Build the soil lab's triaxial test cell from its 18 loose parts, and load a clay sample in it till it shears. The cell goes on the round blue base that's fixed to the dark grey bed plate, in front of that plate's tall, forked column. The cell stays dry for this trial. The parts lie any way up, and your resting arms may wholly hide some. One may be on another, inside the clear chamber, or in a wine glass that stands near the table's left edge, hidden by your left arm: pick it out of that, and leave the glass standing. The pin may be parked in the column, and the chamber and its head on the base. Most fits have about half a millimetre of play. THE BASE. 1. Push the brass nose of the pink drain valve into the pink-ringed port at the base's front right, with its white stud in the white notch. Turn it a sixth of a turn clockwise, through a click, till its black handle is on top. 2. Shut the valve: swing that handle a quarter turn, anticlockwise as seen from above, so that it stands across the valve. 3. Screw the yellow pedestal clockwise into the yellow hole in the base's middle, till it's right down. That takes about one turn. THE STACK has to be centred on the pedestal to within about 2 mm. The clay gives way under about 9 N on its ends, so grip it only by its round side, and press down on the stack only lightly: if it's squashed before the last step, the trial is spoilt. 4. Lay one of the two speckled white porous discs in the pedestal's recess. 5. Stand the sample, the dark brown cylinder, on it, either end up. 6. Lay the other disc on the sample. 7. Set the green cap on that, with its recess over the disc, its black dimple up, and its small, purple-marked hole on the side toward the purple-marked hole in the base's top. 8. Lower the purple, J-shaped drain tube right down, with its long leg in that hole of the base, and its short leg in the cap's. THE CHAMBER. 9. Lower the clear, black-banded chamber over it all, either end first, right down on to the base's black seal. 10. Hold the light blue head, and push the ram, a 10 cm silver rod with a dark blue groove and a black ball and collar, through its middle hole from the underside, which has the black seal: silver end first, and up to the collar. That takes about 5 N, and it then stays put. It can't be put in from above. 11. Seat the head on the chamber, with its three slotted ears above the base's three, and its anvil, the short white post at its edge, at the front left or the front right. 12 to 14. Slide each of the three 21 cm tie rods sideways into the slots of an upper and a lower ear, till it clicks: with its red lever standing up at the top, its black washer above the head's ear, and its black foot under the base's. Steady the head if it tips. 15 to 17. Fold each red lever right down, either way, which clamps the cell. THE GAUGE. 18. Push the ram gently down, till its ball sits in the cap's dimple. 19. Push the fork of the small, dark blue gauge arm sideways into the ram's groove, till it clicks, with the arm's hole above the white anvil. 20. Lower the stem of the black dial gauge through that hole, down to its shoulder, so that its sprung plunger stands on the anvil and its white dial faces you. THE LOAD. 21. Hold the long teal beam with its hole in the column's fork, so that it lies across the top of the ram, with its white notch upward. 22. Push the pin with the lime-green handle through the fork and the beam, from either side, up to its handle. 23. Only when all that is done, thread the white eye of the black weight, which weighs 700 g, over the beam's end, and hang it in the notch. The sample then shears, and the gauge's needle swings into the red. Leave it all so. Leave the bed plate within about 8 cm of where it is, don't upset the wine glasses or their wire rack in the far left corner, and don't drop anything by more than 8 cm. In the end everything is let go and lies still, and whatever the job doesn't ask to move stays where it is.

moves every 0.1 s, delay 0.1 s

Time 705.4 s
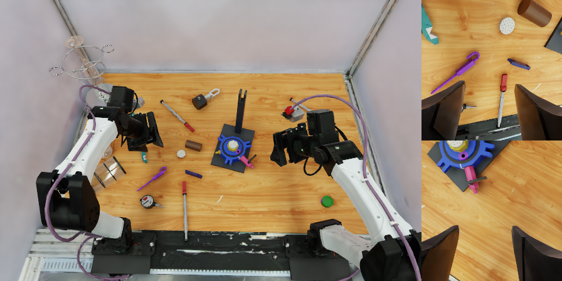C559 R555699354463575555590515540063 L451709370531591528590463521054

R554485470491519477500 L531508510468467483500
R543485474493512484500 L530508509468467486500
R534485478496508490500 L529508508467467489500
R526484489501506495500 L529509508466466492500
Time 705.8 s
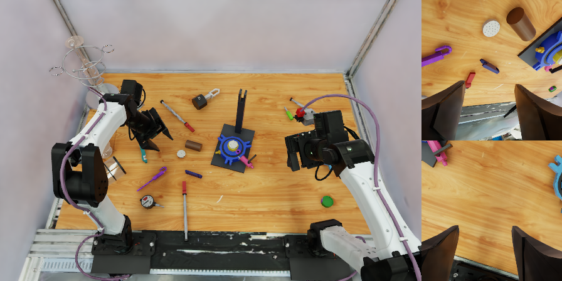C559 R567697346482584551596505526063 L458714375536592512573464557054

R519481500506504497500 L528510508465466494500
R513482505507502498500 L528513508465467496500
R508484507507501498500 L528515508466468498500
R505486506506500498500 L528518513473472499500
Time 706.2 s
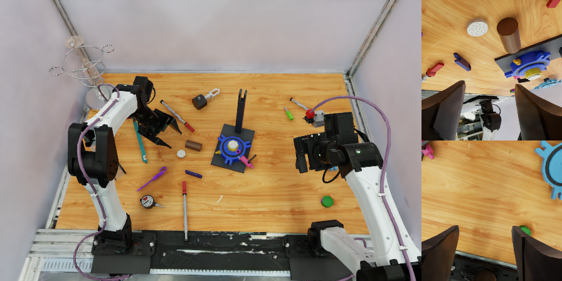C559 R571695345485584553597503522063 L465719381539592497551482584054

R504487505506500498500 L529520518480476500500
R504487505506500498500 L526521518488483501500
R504487505506500498500 L523521518494489501500
R504488506505500499500 L516517505495495501500
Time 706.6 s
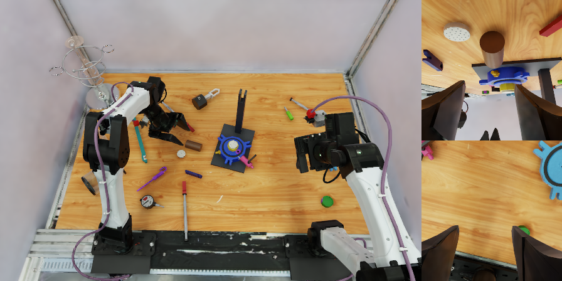C559 R571694345485583554597503523063 L473726386539592491535495594054

R503491505504500499500 L509513495494498502500
R502496503 L505507492495500502500
L503504492495500502500
L502504492495500502500
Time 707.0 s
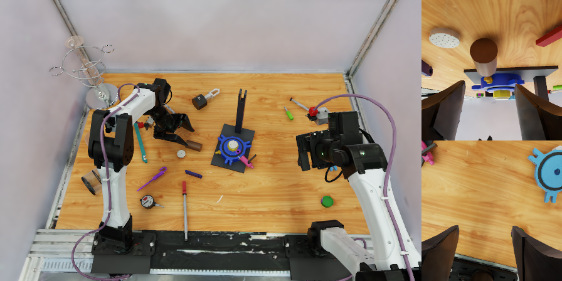C559 R571692346486581556597501523063 L475729387539592490534496594054

L501504493495500502500
L501503493496500502500
L501503494496500502500
L501502495497500501500
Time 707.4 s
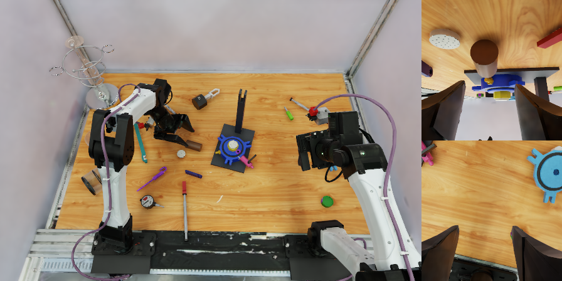C559 R571692346486581557597501523063 L475729387538592489534497594054

L501501495497500501500
L500500497
L499499498
hold
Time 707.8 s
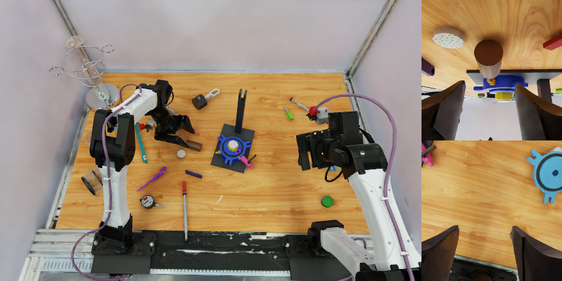C559 R572692346486581557597501523063 L475730385537592487534500594054

hold
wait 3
L504508505503499499500
L509516509505498499500
L511523506504498499500
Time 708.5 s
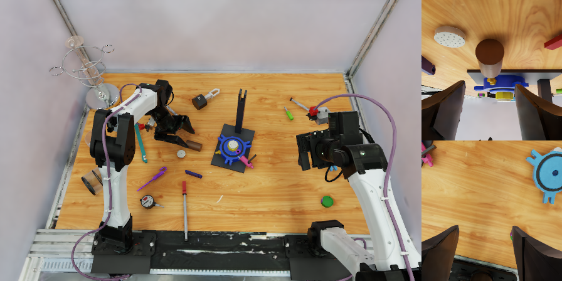C559 R572692346486581557597501523063 L475730386538592488533499594054

L512530501
L508529494499500500500
L505525491498500501500
L502516493
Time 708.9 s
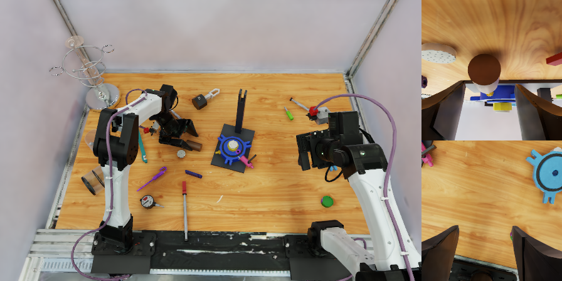C559 R572692346486581557597501523063 L478737385537592487533499594054

L501510495
L500507497
L500506498
L500506497
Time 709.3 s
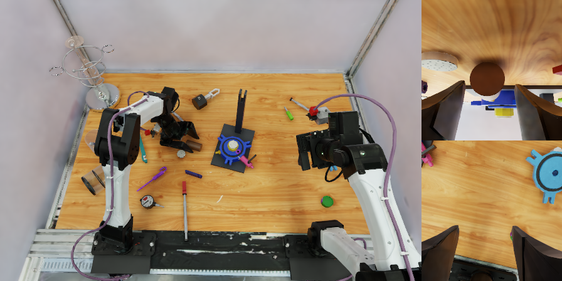C559 R572692346486581557597501523063 L479739384537592487533500594054

L499505497
L500503499
hold
hold
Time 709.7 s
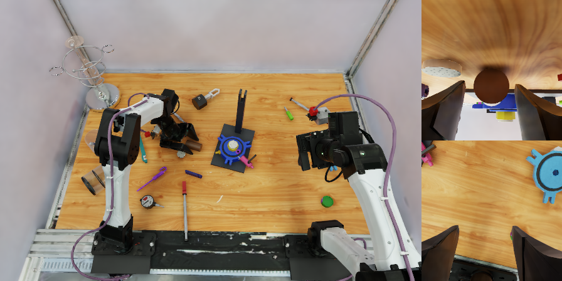C559 R572692346486581557597501522063 L478740384537592487533500594054

hold
hold
hold
L500500500499500500460
L500500499499500500460
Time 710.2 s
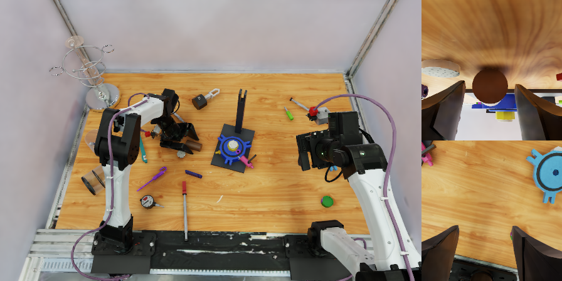C559 R572692346486581557597501522063 L479740384537592487533500594044

L500499500500500500460
L500499501500500500469
L500499501500500499469
L500499501500500499469
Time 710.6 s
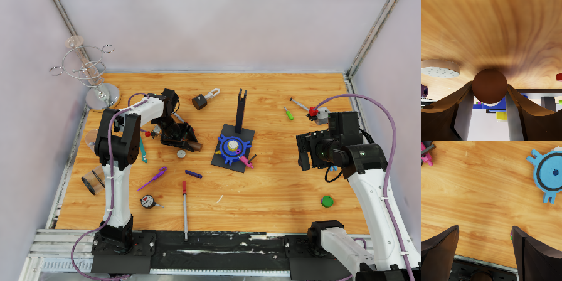C559 R572692346486581557597501522063 L479740384537592487533500594031

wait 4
L499495494498501500490
L498491488495502500490
L501481487497505499490
L503470489499507497490
L512459504513515492490
L519450517526521487490
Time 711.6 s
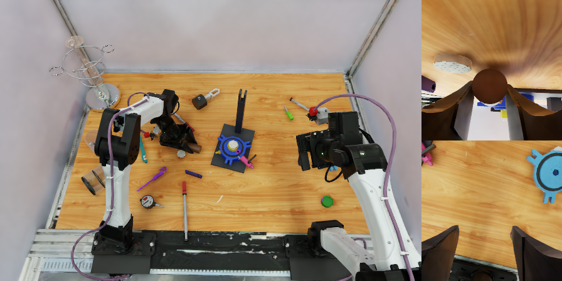C559 R572692346486581557597501522063 L478738382536592483536503593031

L523447517534529485490
L525444515540534484490
L525446512542537484490
L525452508542539485490
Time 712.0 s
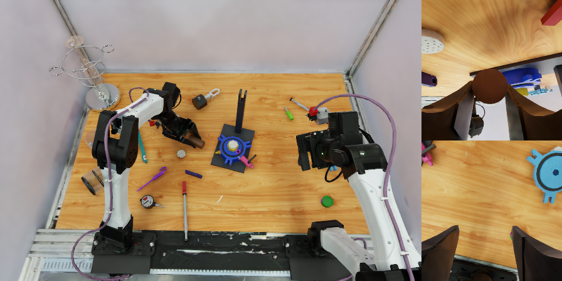C559 R572692346486581557597501522063 L484728385544590496558475578031

L523459503541539487490
L522464500541539488490
L523465500542539489490
L524462502544539489490
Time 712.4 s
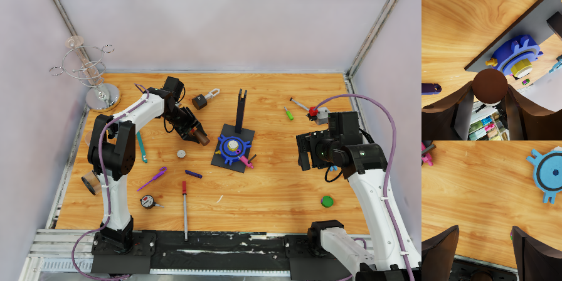C559 R572692346486581557597501522063 L489722385553584506575450543031

L525461503546538489490
L525461503547537489490
L524461503548536489490
L525461504549536489490
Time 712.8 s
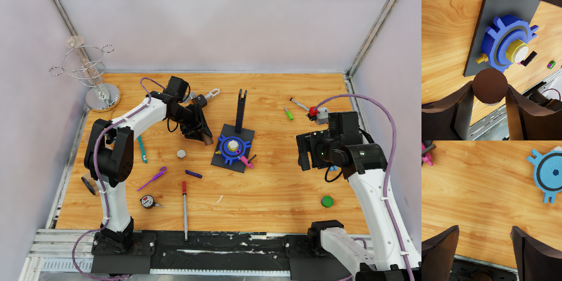C559 R572692346486581557597501522063 L495717383563577513578437498031

L526460505551535489490
L527459505552535489490
L528459505553534489490
L528457505554533489490
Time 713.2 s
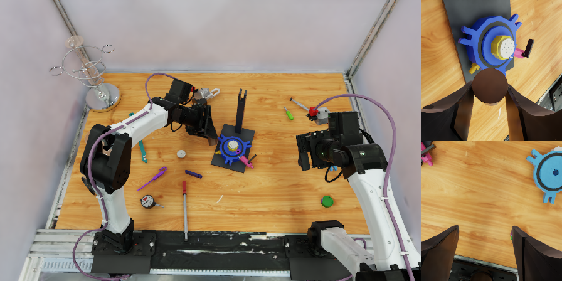C559 R572692346486581557597501522063 L501713382572567518566441453031

L529457505555531489490
L530456504555530489490
L531456504555528489490
L531456504555527488490
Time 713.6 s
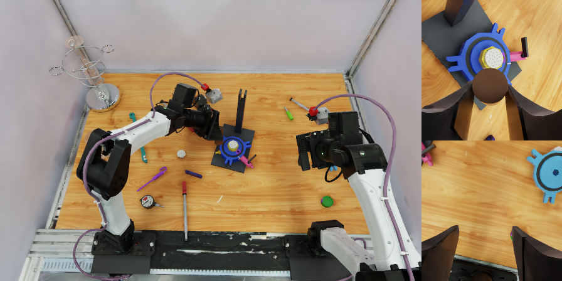C559 R572692346486581557597501522063 L508710381581555520545464418031

L530462506550521490490
L530466508546515491490
L528473507535510492490
L525480506526506492490
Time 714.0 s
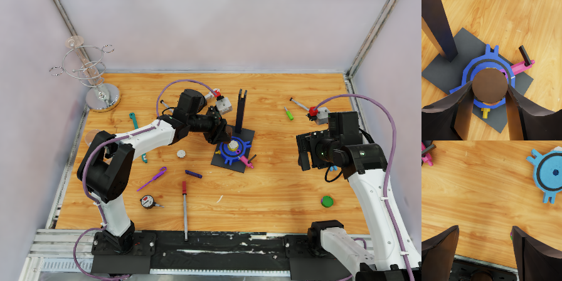C559 R572692346486581557597501522063 L516709379587545520527491404031

L516489502515504494490
L508501498507503497490
L504503499504502498490
L503499500504501498490
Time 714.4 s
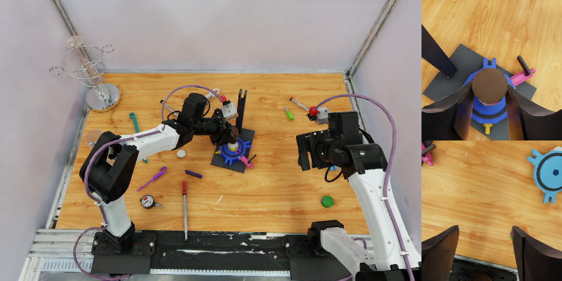C559 R572692346486581557597501522063 L519711378588542520524495403031

L504493501506501497490
L504489501506501497490
L504489502507501497490
L504488502507501496490
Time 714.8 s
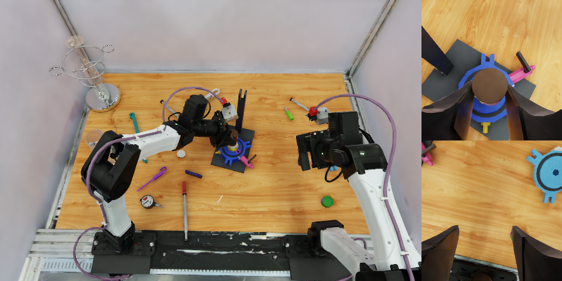C559 R572692346486581557597501522063 L519712378588543519524495403031

L503488503507501496490
L503489503506501497490
L502488504505501497490
L502489502503501498490
